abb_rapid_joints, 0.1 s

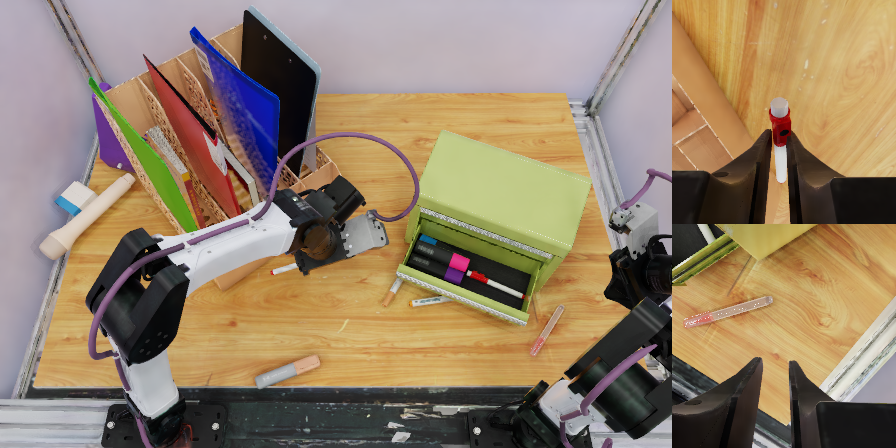R joints -50 81 66 -73 -36 -84, 207 -441 147, 47 35 -81, 59 -81 -1, 21. L joints -45 102 75 -44 -5 31, 286 64 82, 29 -17 -94, -93 -28 -24, 11. Camera -167 7 972, 51 1 -86, 2 -100 -1
T_ROB_R: MoveAbsJ [-49.6,80.5,66.2,-72.8,-36.0,-84.4], vmax, fine, tool0;
T_ROB_R: g_MoveTo 21.4;
T_ROB_L: MoveAbsJ [-45.4,102.5,75.1,-43.5,-5.3,31.0], vmax, fine, tool0;
T_ROB_L: g_MoveTo 10.7;

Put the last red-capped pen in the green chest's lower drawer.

T_ROB_R: g_MoveTo 21.5;
T_ROB_L: MoveAbsJ [-48.9,104.9,80.4,-47.0,-4.7,29.2], vmax, fine, tool0;
T_ROB_L: g_MoveTo 0.0;
